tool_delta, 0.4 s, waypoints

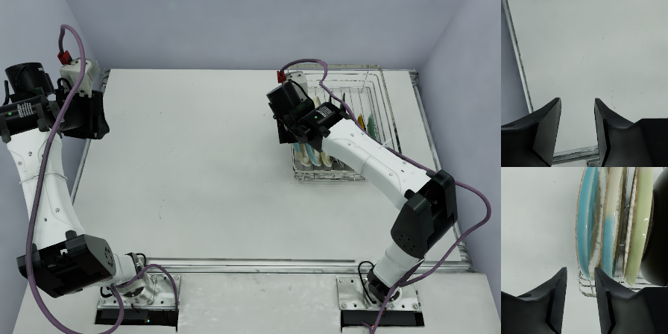R 109 746 526, 2 71 70, 99 -11 9, 29. L -353 654 477, 14 72 68, 98 -1 -20, 36. Camera 962, 0 87 49, 100 0 0

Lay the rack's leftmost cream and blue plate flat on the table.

R515495551498503504499 L499499499500500500499
